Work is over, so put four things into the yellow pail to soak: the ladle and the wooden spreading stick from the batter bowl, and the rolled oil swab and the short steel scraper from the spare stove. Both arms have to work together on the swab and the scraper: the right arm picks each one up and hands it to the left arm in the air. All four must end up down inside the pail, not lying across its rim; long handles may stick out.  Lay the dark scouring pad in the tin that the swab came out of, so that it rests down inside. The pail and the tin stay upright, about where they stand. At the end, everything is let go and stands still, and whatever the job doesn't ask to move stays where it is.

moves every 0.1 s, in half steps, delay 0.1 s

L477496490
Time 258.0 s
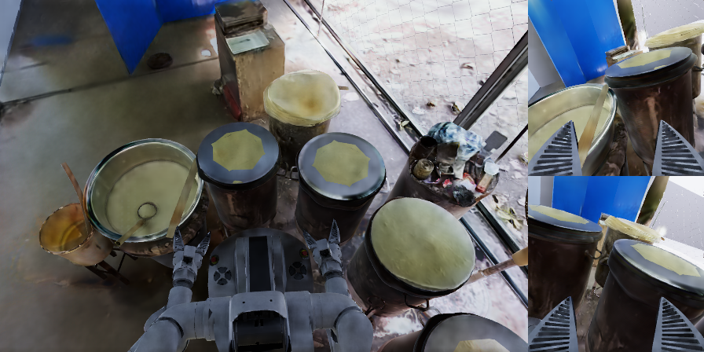C556 R553782383494536593593468518119e541745219 L424777376496532595596529495119e383718227

L455492479498504500500
L432496465496506504500e573438411
L419498458494506506500e608462396
L389494456495510514494
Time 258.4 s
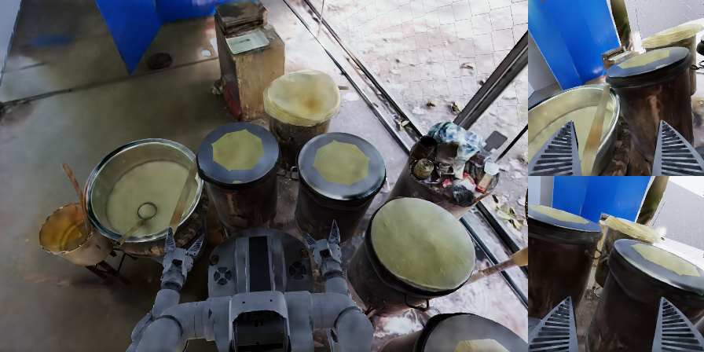C556 R553782383494536593593468518119e541745219 L414775371501533594594531488119e391710217

L377492455496516522494
L373500457498528534485e536492477
L374504463499536544488e502522500
L378506475502542556483
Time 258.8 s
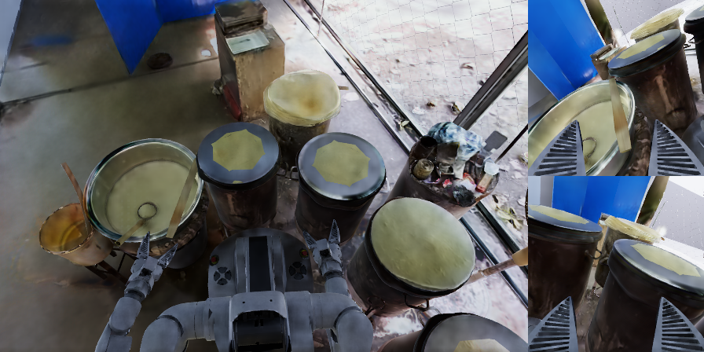C556 R553782383494536593593468518119e541745219 L392774363510537593583549472102e401707209

L389510486505550565489
L389514488501546570493e451566545
L383514485498538576500e461564541
L383508483491522572500
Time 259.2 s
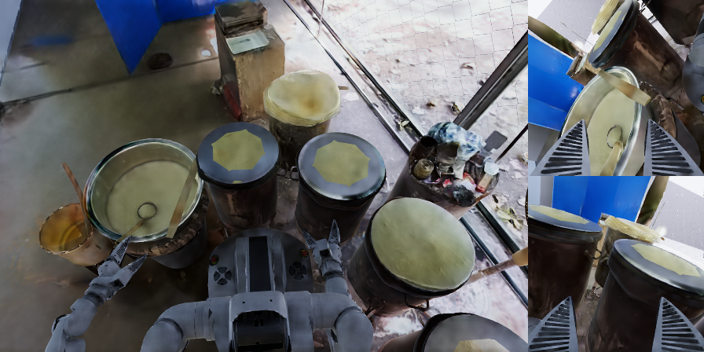C556 R553782383494536593593468518119e541745219 L364778358518547587531581450086e393714216

L393512478483512565500
L427512481483504545500
L455508487486500527500e504514500
L478506494493498514500e504518498
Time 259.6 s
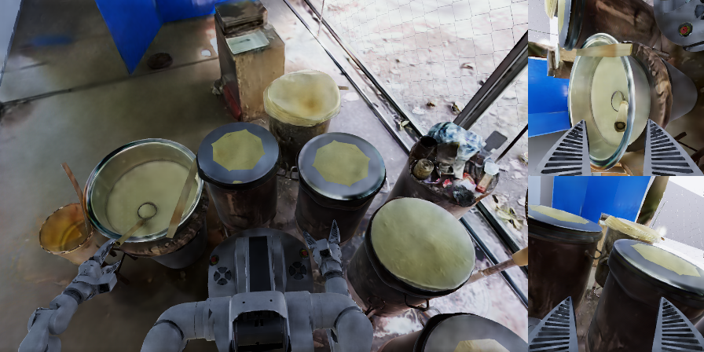C556 R553782383494536593593468518119e541745219 L347780354504561579499579439086e391716218

L492498501
hold
hold
hold
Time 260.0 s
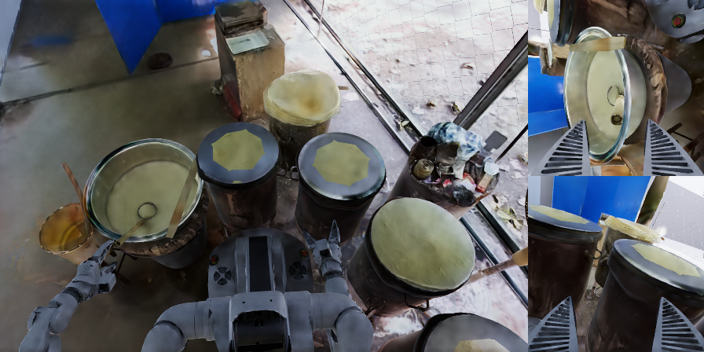C556 R553782383494536593593468518119e541745219 L346780354502561579498579439086e391718218

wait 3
L492514522500500500485
L485528541500500498485
L483544565502500498480
L484558581502500500487
L489548571502500502495
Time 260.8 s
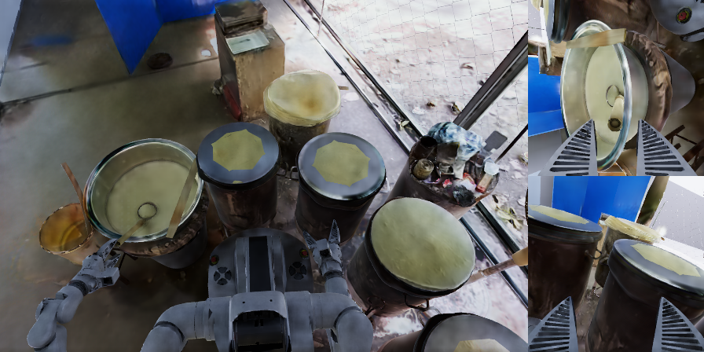C556 R553782383494536593593468518119e541745219 L344791365503561579499579439056e385722225

L492532558
L495520536
L494510522
L495506508500500500460
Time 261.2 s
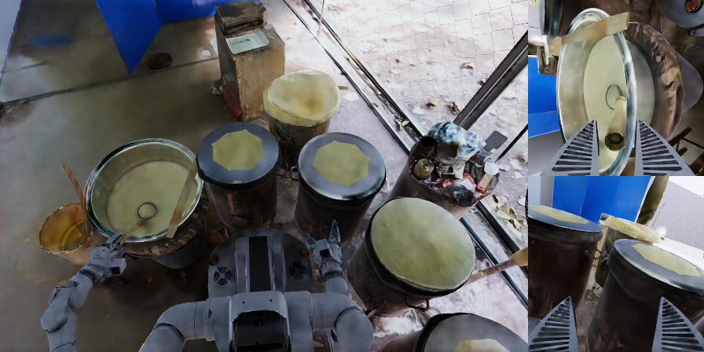C556 R553782383494536593593468518119e541745219 L344796373502560580498580440056e381726232

L496502502500500500461
L498500500500500500480
L500502500500500500483
L500502498500500500483
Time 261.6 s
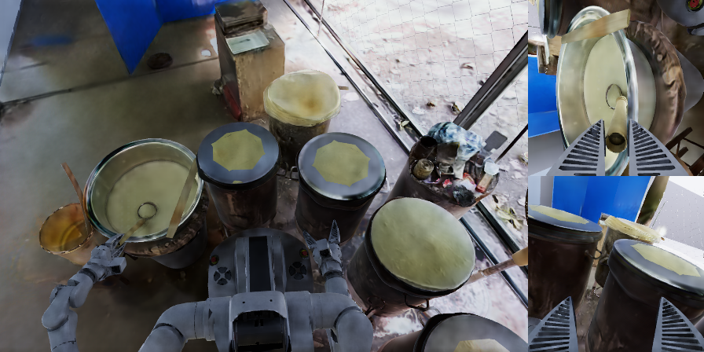C556 R553782383494536593593468518119e541745219 L343796374502560580498580440034e381726232

L500500498500500500483
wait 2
L498488496
L499476492
L495440488502496502490
L491412483502494504490
L471400482501486510490
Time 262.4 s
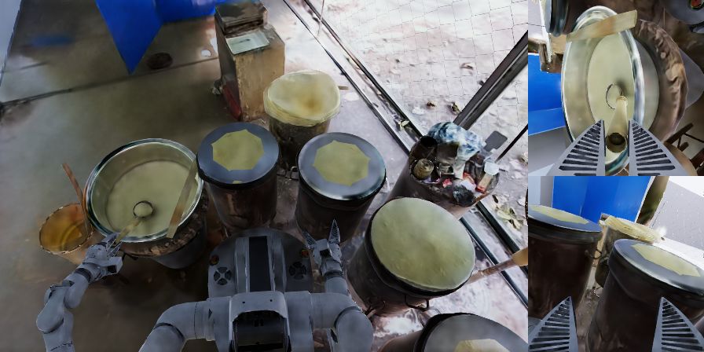C556 R553782383494536593593468518119e541745219 L341784371498559580498580441034e383724229

L457398481503478516490
L447402480503472514490
L439412478499468510490e512474479
L430418477498464502490e501470492
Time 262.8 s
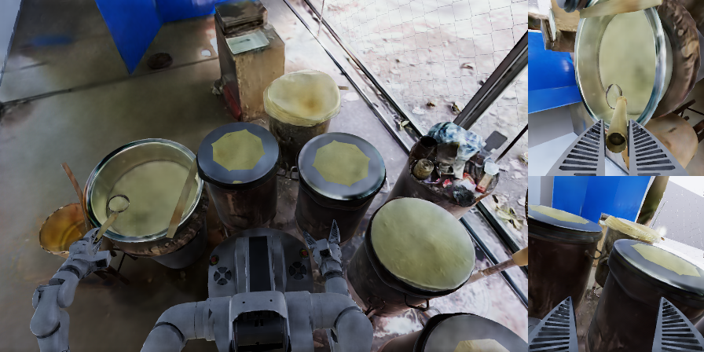C556 R553782383494536593593468518119e541745219 L329763367477557579501581441034e386720224

L428424475498462496490
L413442482497460490490
L400458491493460483490
L387484504489460479490
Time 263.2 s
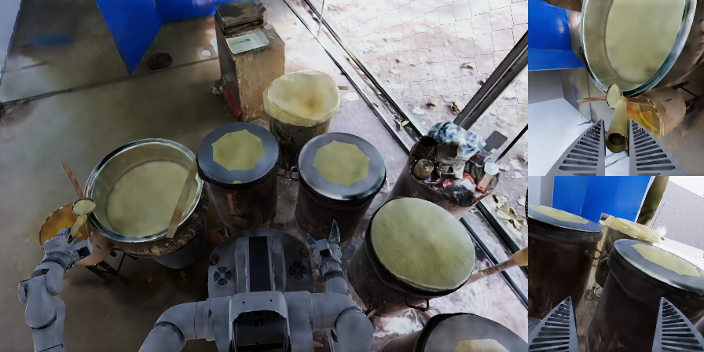C556 R553782383494536593593468518119e541745219 L310752361460563567523578441034e381714229

L385506516488462475490
L416514520489474479490e451442589
L444510520493484485490e471454566
L475510510496494494490
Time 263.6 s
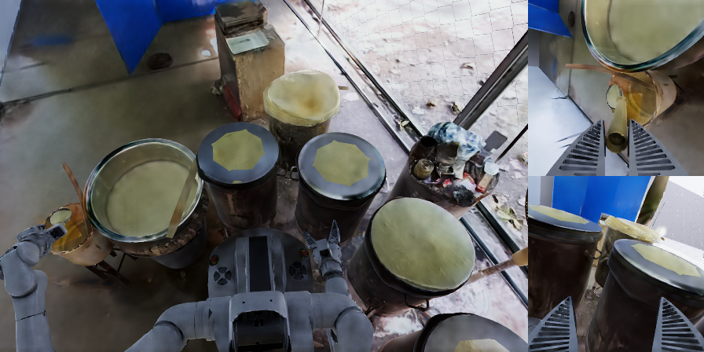C556 R553782383494536593593468518119e541745219 L292753363457572554544569443034e373706242

L496502506
L502500502
L502500504
L504498504
L504500504
hold
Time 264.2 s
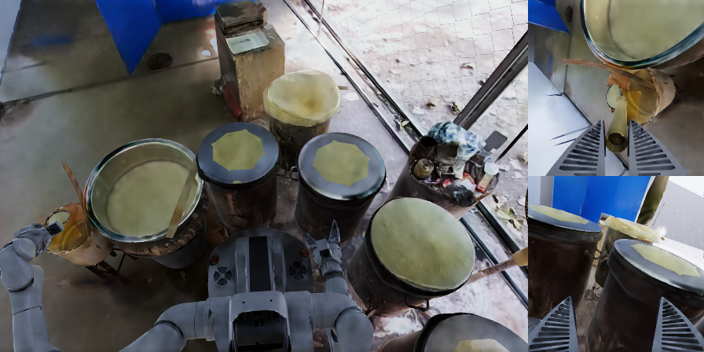C556 R553782383494536593593468518119e541745219 L290754363457573553546568443034e371704246

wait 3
L490522503496498494490
L477546506493496489490
L461582511489494487490
L454608521487494483490
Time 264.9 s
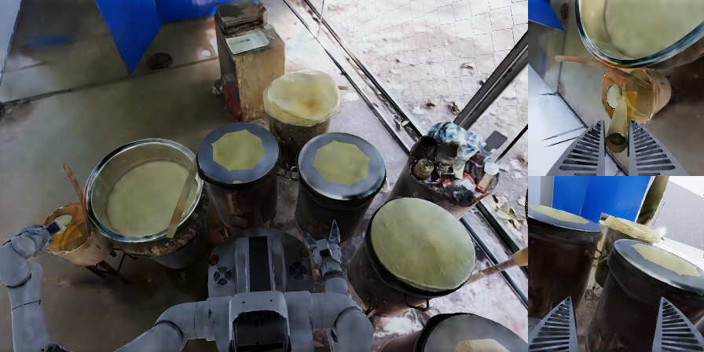C556 R553782383494536593593468518119e541745219 L287761364460577549551564442034e370702252

L456616529487496485490
L459614537489500489490
L473586534490502493490
L480554529494502498490
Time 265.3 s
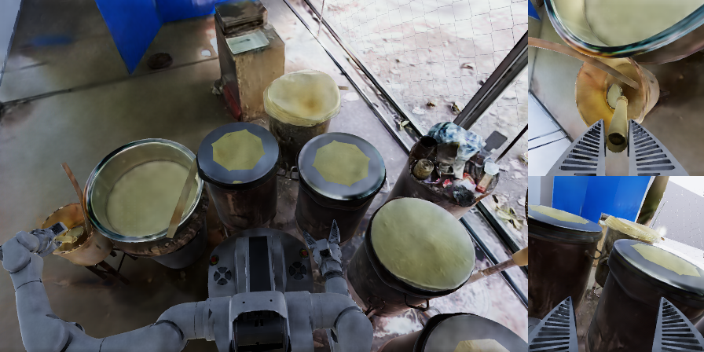C556 R553782383494536593593468518119e541745219 L278788370468586540559551438034e367701273

L490536523
L490498533504500498490
L493490542506502498490
L489494539506502500490
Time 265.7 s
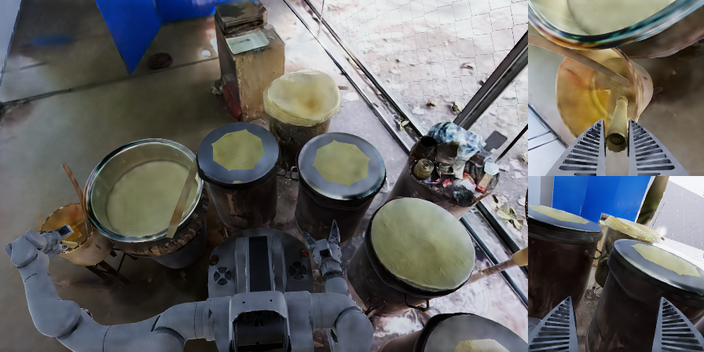C556 R553782383494536593593468518119e541745219 L278800370470589535559547434034e367705284

L491496543508502501490
L491502539506502500490
L493510542506504500490
L492510550508504501490e494546526
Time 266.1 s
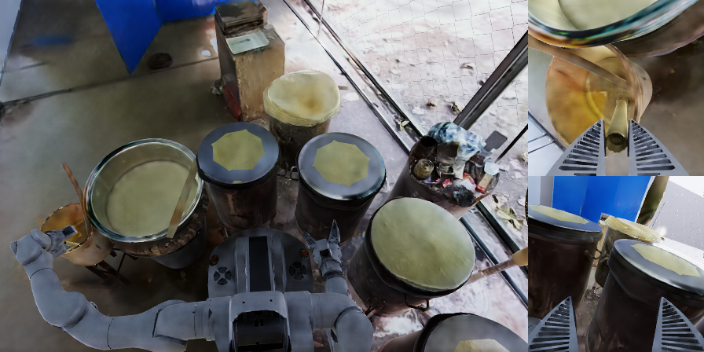C556 R553782383494536593593468518119e541745219 L277806372470589535558546432034e367709290

L497508542506502498490e497542518
L510514529504502494490
L507504517504502498519
L502498504502500500519
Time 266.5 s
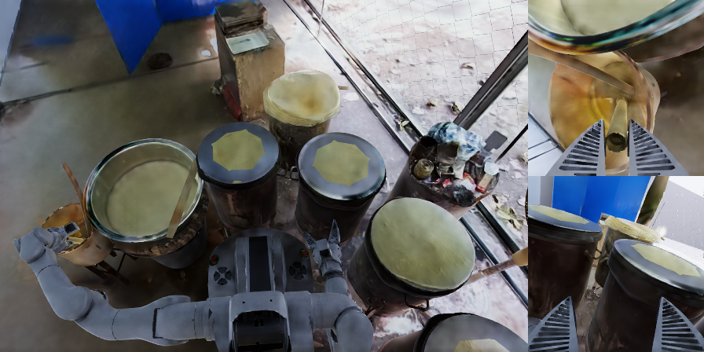C556 R553782383494536593593468518119e541745219 L276808379471588538556548433037e366715294

L500502498498500500516
hold
Le500508496
L502502494e500508494
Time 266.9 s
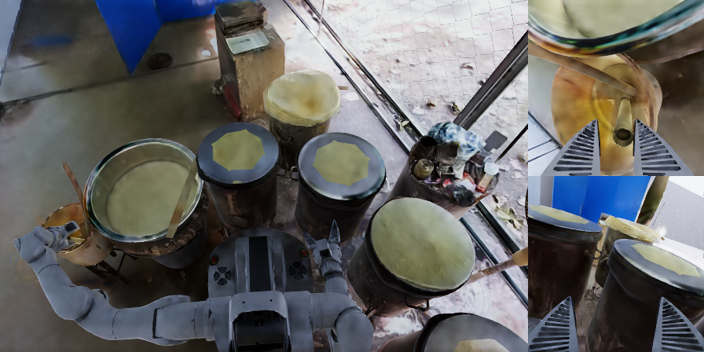C556 R553782383494536593593468518119e541745219 L275807379470587538556548433052e366715294

L506510494
hold
hold
hold
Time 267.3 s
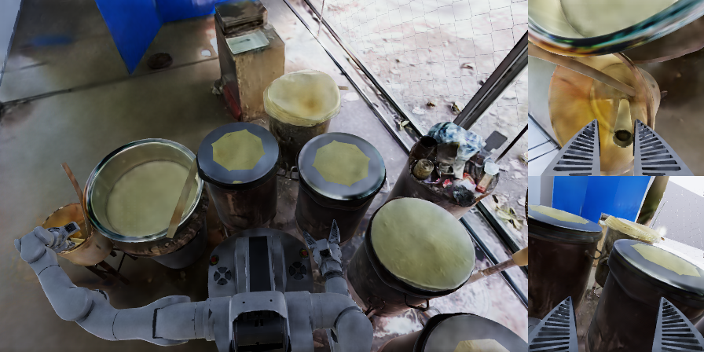C556 R553782383494536593593468518119e541745219 L276809379471588538556547432052e366716293

hold
hold
hold
L502486494
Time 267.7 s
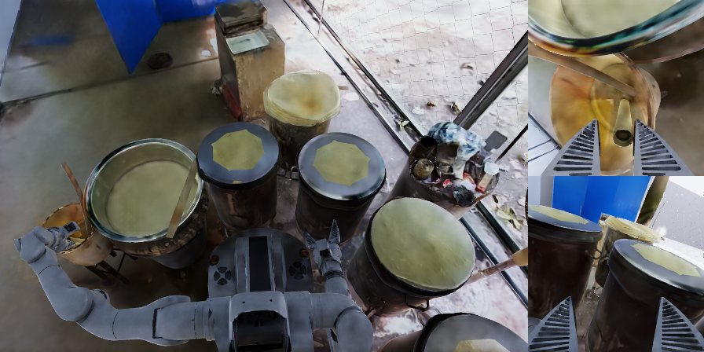C556 R553782383494536593593468518119e541745219 L276808379471588538556548432052e366715292

L507470486
L510462475500500500500
L513464463498502500500
L514472449496504500500e498504442
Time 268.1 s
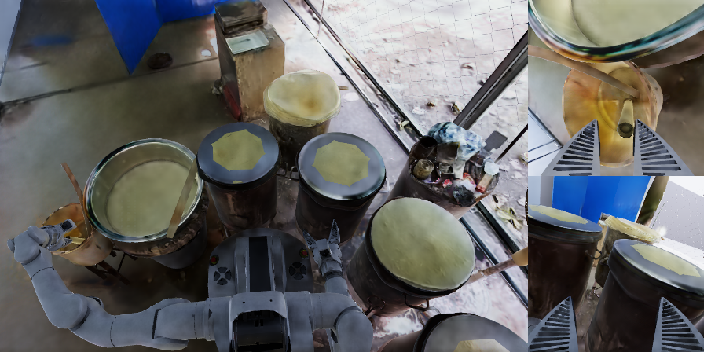C556 R553782383494536593593468518119e541745219 L278797378471586542556551435052e366712285

L516482443494506498500e498522440
L521476429501510492500
L522450423507514490500
L521458401509520487500
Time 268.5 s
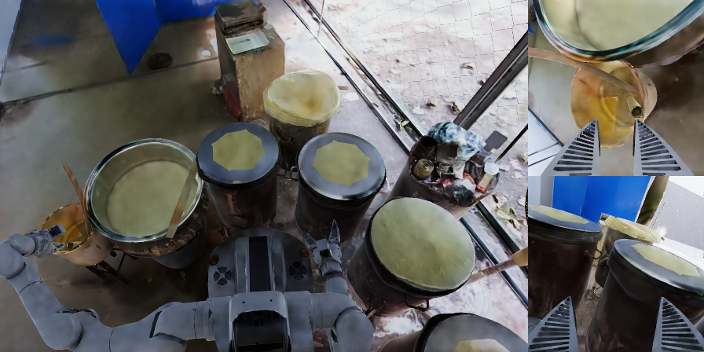C556 R553782383494536593593468518119e541745219 L280787368476586545554551433052e366713274

L522458393513524485500
L542464415522514478500e506468446
L561472440524506474500
L592492455525494464500
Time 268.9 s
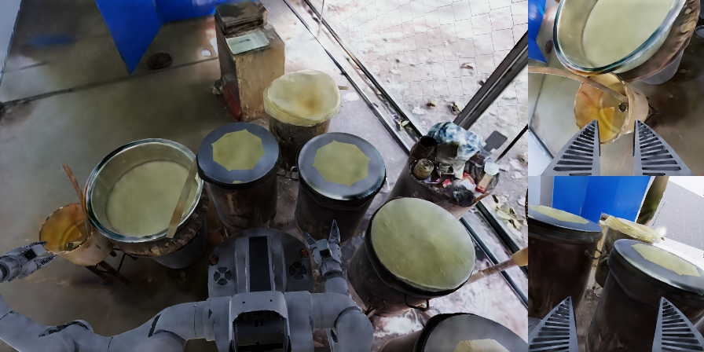C556 R553782383494536593593468518119e541745219 L287775352493579561553555435052e368712261

L614498474529488456500
L623504495530482448507
L623498519530480446507e547538407
L622500535528482448507e544518423
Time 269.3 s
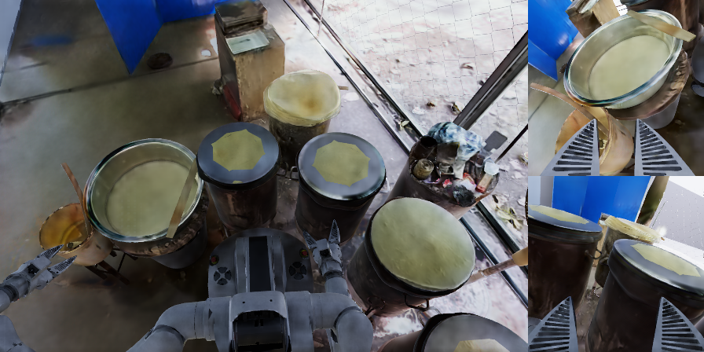C556 R553782383494536593593468518119e541745219 L310772352511563577574547452056e374719241

L620512529520484449505
L618510537515486453507
L617506547515490457505
L616508555513492465507e528516470
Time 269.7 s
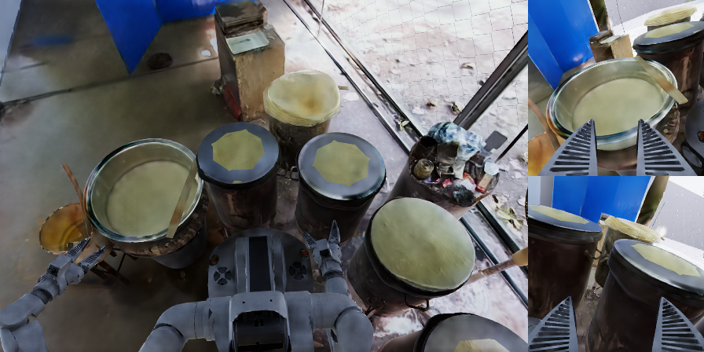C556 R553782383494536593593468518119e541745219 L336773360521545587591524466063e382724229

L612508558508490469505e524510476
L612518558502492476507
L610520562501492482505
L607520570501492490500
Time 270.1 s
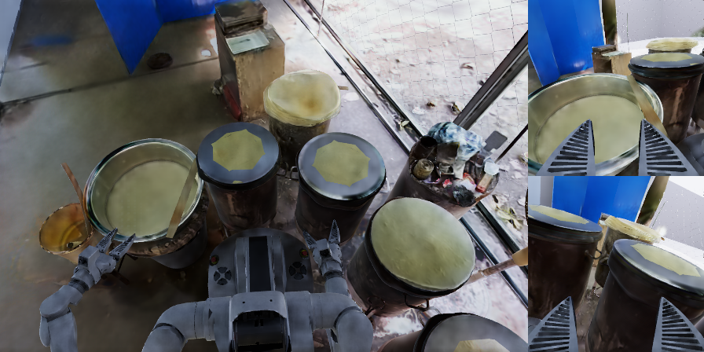C556 R553782383494536593593468518119e541745219 L359775373524536590596506472070e387729225

L603522574498490494500
L599526577498492496500
L596534579498492496500
L582544584498494498500
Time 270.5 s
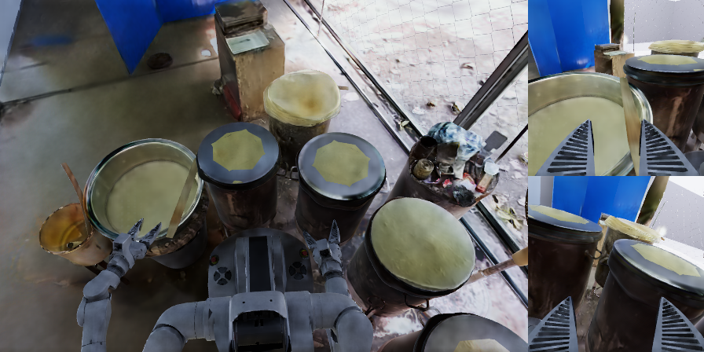C556 R553782383494536593593468518119e541745219 L382784390518536591598501480071e387736230

L570550585500496498500
L541544569
L512536551
L498516528
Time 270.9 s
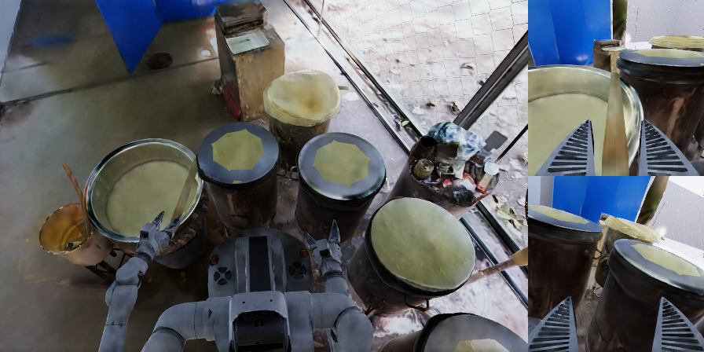C556 R553782383494536593593468518119e541745219 L394795403518537591598499481071e384744239

L493498512
L494496504e494492504
L496498504
hold
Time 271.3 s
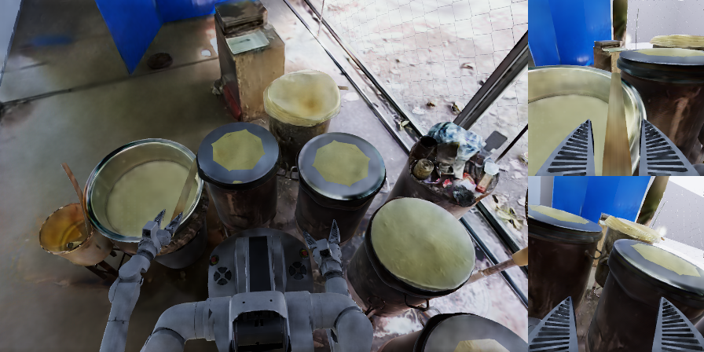C556 R553782383494536593593468518119e541745219 L393795404518536592598500481071e383745242

hold
hold
hold
hold
hold
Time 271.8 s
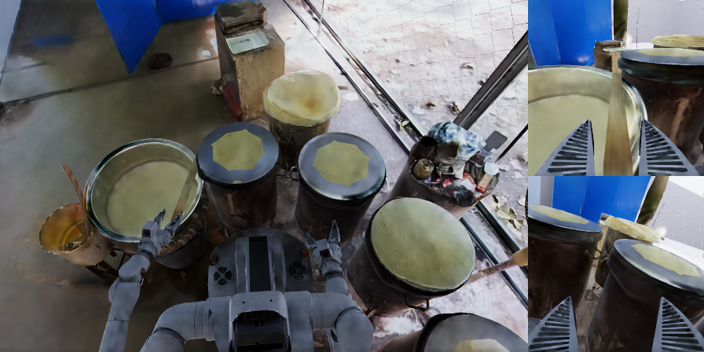C556 R553782383494536593593468518119e541745219 L393795404517536592598500482071e382745243

L501514510498498500494
L502530522498498500494
L505540540498498502490
L502542554500498502494
L500528552
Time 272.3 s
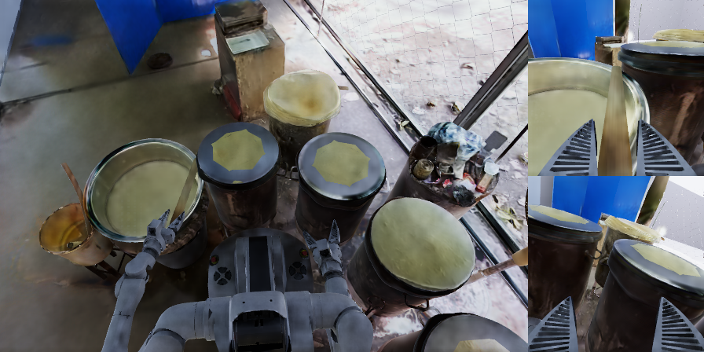C556 R553782383494536593593468518119e541745219 L395804411516538591598499483059e381748249

L497518544
L498510530
L497504520
L497500510502500502469
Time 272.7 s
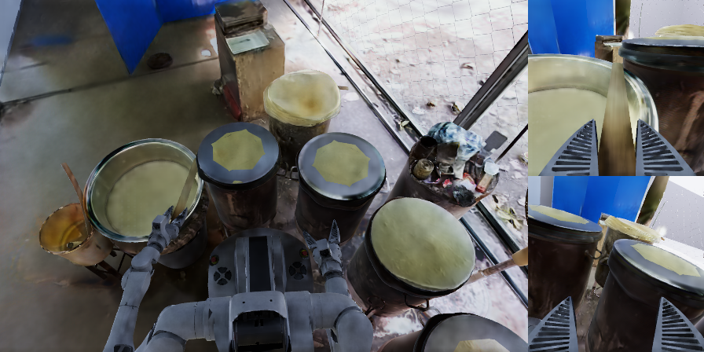C556 R553782383494536593593468518119e541745219 L395808417516537591599499483059e381752255

L498498504502500502469
L498500500500500502482
L498500500500500502483
L498500500500500500483
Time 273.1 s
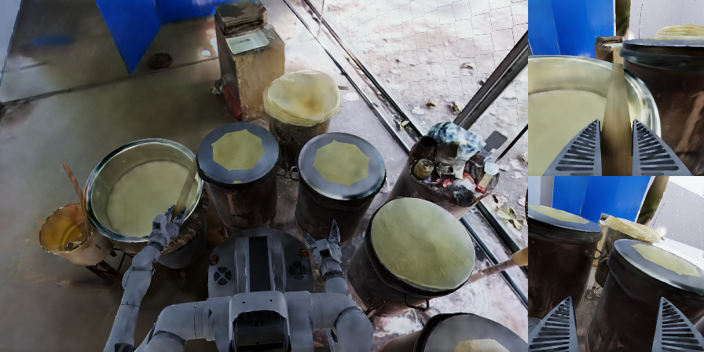C556 R553782383494536593593468518119e540744219 L395808417516537592599500483047e381752255

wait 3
R523490490506502504500 L500486500500498500490
R546480477509506509500 L500474498500494500490
R581470464515510515500 L487460481500478494490
R610458456519514519500e501460480 L471454462501464486490
R625456467516518521500e523482488 L448466438502460474490
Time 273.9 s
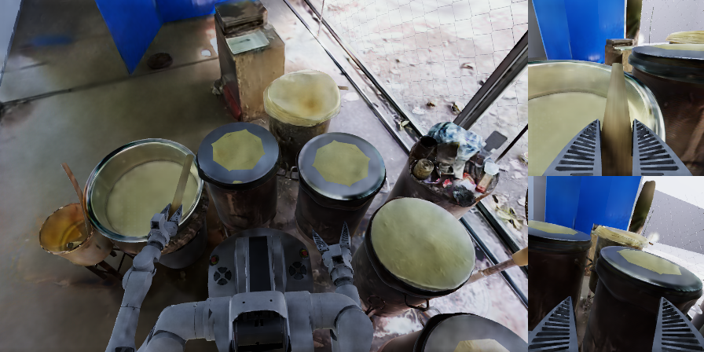C556 R568774377497524597597478509119e539741217 L390799414503535593600497498047e385753249

R624458481512516521500 L427480424505460464490
R622456505508518523500 L414490417509460463490
R622456525504520522500 L412492417511462461490
R615462549499522520500e602572538 L406486421511462461490
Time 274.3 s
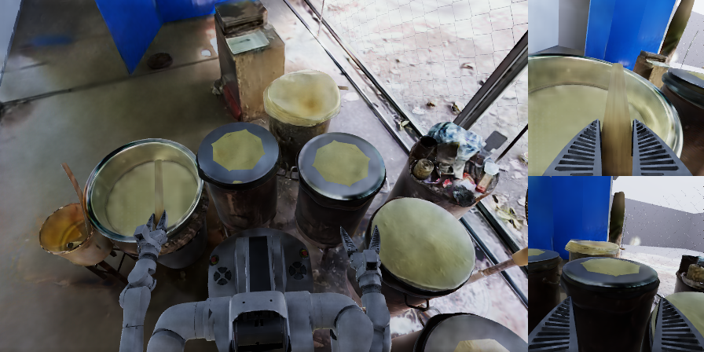C556 R592766376506519598600492496119e546744219 L376795401487532594594474522047e396756237

R609464566495522520500e630582560 L403484425511462463490
R597466577491522515500 L403482431511464465490
R598466581491524511500 L401480435511464465490
R594466585491524507492 L400478441509466465490
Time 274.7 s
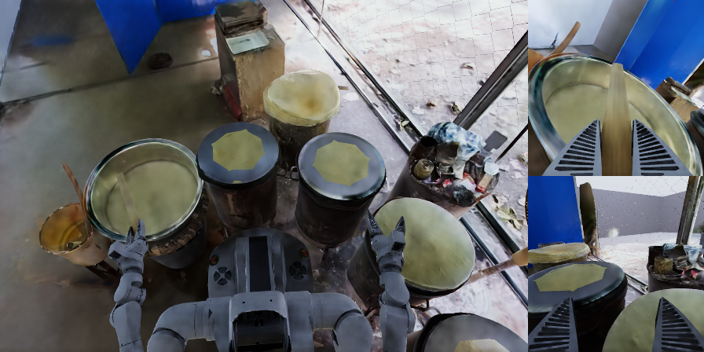C556 R616760387521526594597505476119e569759233 L355791386470530591575449542047e407758228

R592466587492524503492 L400478447509466465490
R586464587490524499493 L397480454509464463490
R586462585488526497500 L395478460509462461490e488514523
R585472593488524497500 L398478470511460461490e483524539
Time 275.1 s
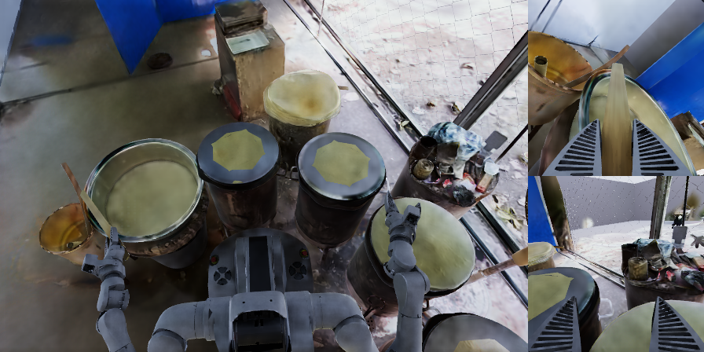C556 R636757403538535585590506457108e592768263 L333786375456535583545429554047e410761229

R593476599488524497500 L397478478515456461490
R593494599490520497500 L423482490514464469490
R591502599494516498500 L444484498512474477490
R571510575498512498500 L474490502507486488490
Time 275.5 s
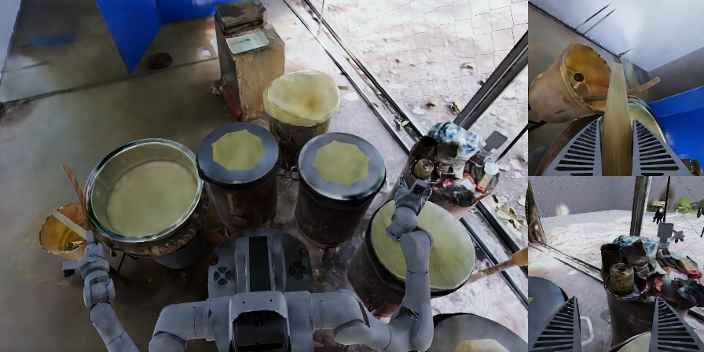C556 R656759424552543574582500442107e605762291 L314784370444542571508417555047e407766238

R548508554502506498500 L492492501504496498490e488490495
R522504528 Le489486487
R509498509
R502496504 L504498504
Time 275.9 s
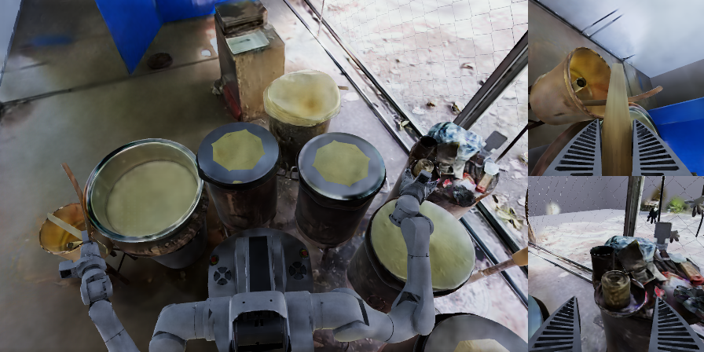C556 R662760431554542572580500440107e607759298 L312783369442542570506417555047e405766239

L504496506
L502496504
hold
hold
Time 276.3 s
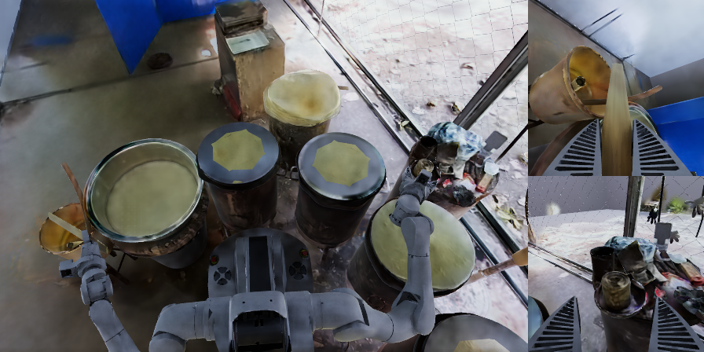C556 R662760431554542572580500440107e607759298 L313783370443542571506416554047e405765238

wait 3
R511508513 L492500493500508496490
R520514528 L485498487500518494490
R539526549502500500495 L471514484493528485490
R553536566504500498495 L463528489488534477490
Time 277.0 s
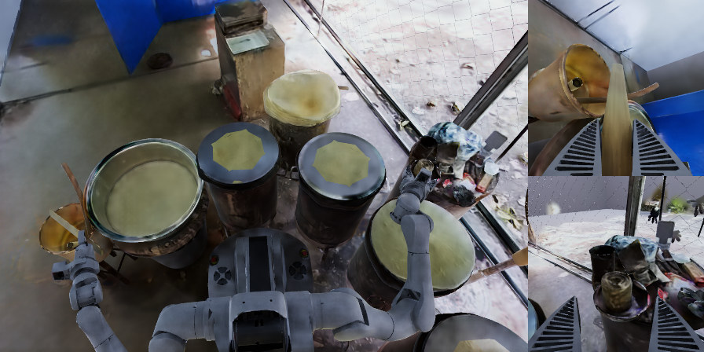C556 R666764437554542573581500441105e607758301 L310782368454544577506415553047e397757238

R554536560 L453544511480522468490
R546528552 L452558531473512464490e378382575
R535520541 L452564551467498463490e386376608
R528512530 L448572556461486463490
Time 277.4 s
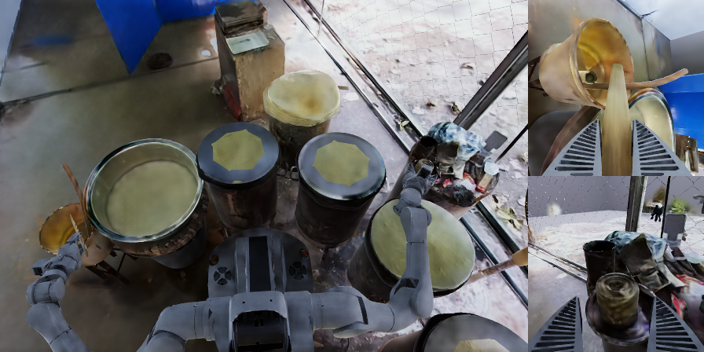C556 R675773448554541573580499441102e607757307 L302796374477566571490426566046e378739249

R519506519 L452554557466480471490
R511502513 L450526552473478482490
R506500506500500502460 L465510534483484489490e484446603
R500500500500500500460 L500500500500500500490
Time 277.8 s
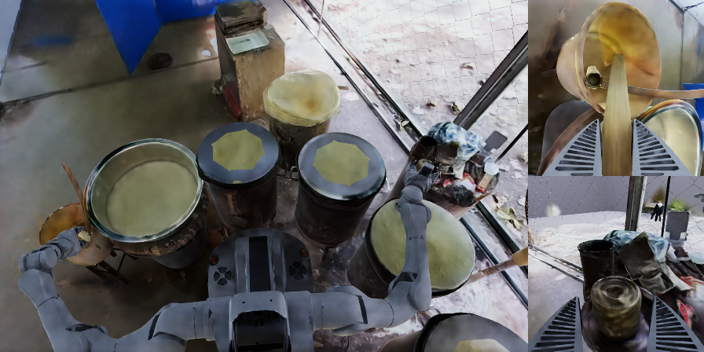C556 R677774451554541573580500440092e606756311 L299804381482579559475438575046e368727266

R500500500500500500464 L500500500500500500490
R500500500500500500486 L529566486488502493484
R502502500500500500488 L502520496494500498485
R500502500500500500488 L494504494498498500485
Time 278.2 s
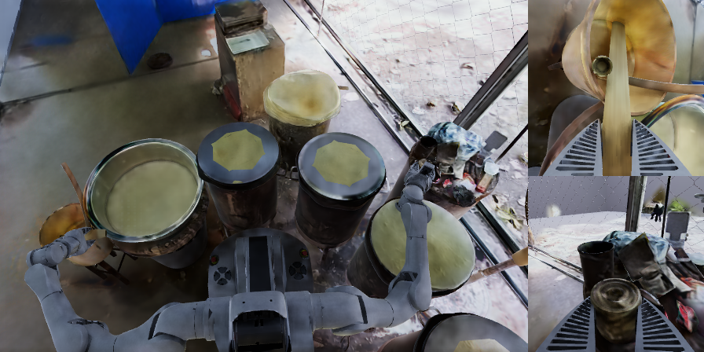C556 R677774451554541573580500441060e606756311 L301808383485580558474440576044e367725270

R500502498500500500488 L494504494
L494504494
L495504492
L497504492
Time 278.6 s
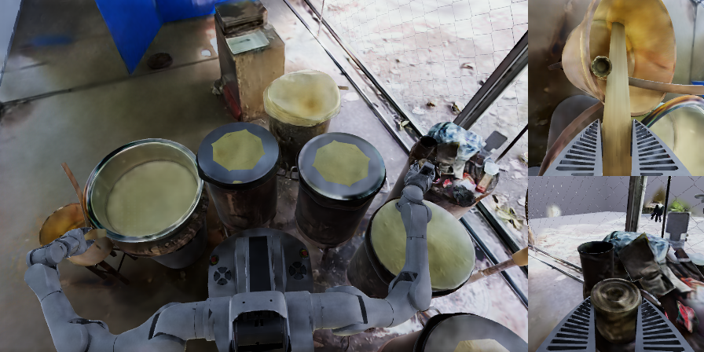C556 R677774451554541573580500441060e606756311 L301807383485580558474440576044e367725270

L499500492
L501498492502498500490
L504486494508494499490
L512478495514492497490
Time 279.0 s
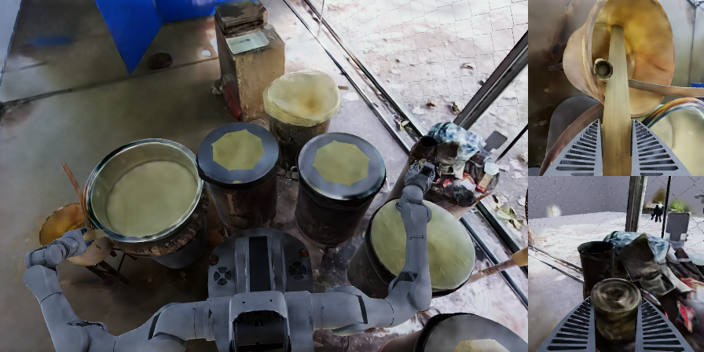C556 R677774451554540573580500441060e606756311 L300806382483579559473439574044e368727267

L519470491523488494490
L521464488531482490490e530540420
L517470491537476485490e537550427
L513480491540474479490
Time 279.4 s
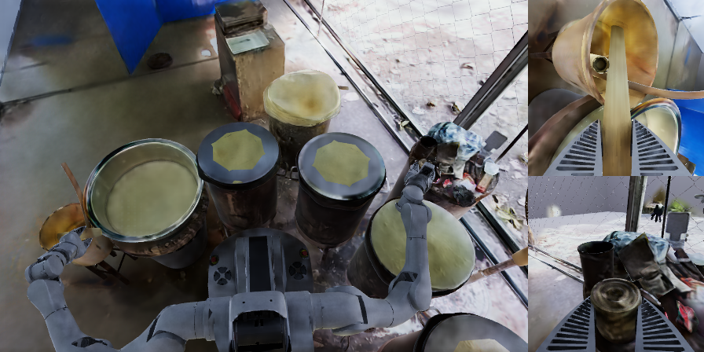C556 R677774451554540574580500441060e606756311 L302798381479568571462428558044e373734255

L500492502542472475490
L491500509542472471490
L483514517540472469490
L472528520537472467490e545594543
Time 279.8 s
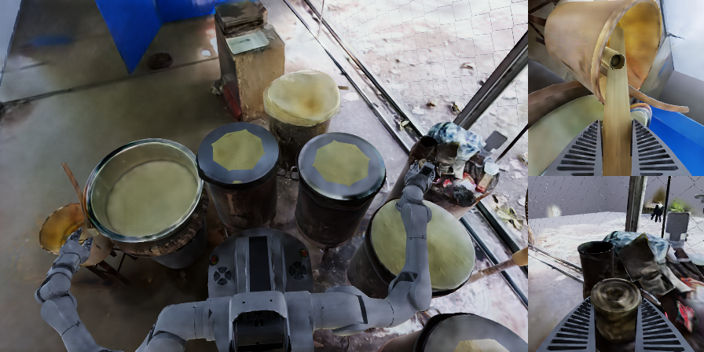C556 R677774451554540574580500441060e606756311 L301798381474548584437426523044e382749250

L472530520530480472490e540586555
L482520529526486478490
L486512523517490485490
L491510517513494489490e517532537
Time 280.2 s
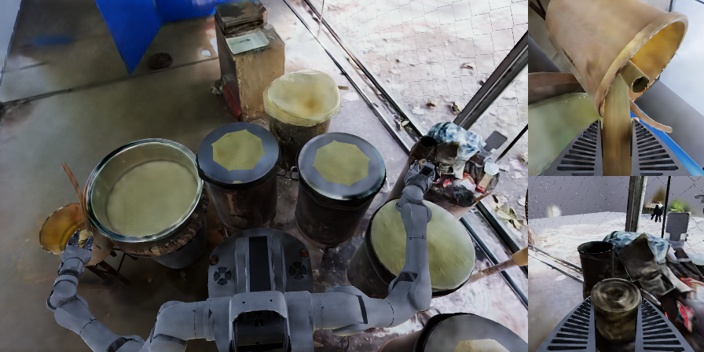C556 R677774451554540574580500441060e606756311 L295804384470540587424435503044e387761258

L497506512509496493490e518530533
L503502514508498495490
L503498508
L504498504
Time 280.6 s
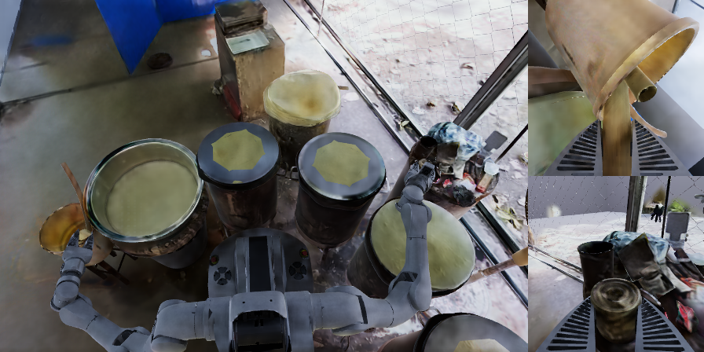C556 R677774451554540573580500441060e606756311 L294805385469537588422438499043e389764262

L504496504
L504496504
L504496502
L504496502
L504496504
L504498502
hold
